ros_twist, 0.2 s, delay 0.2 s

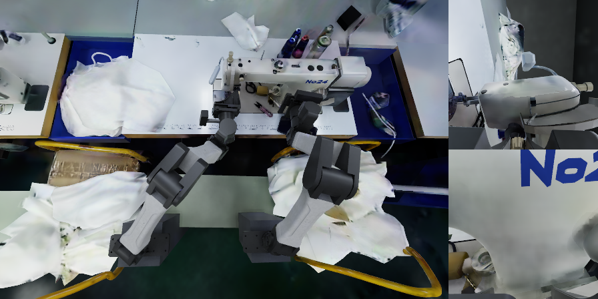R 555 -372 42, 93 -17 -34, -18 -98 0, 73. L 549 -114 121, 100 2 2, -2 -15 99, 18. Camera 158 -27 756, 25 -6 -97, -1 -100 5

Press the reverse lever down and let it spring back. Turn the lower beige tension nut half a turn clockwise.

right_twist: {linear: {x: 0.010, y: 0.002, z: 0.293}, angular: {x: -0.24, y: -0.43, z: 0.18}}
right_gripper: {position: 0.073}
left_twist: {linear: {x: 0.000, y: 0.014, z: 0.008}, angular: {x: 1.72, y: 0.00, z: 0.02}}
left_gripper: {position: 0.006}
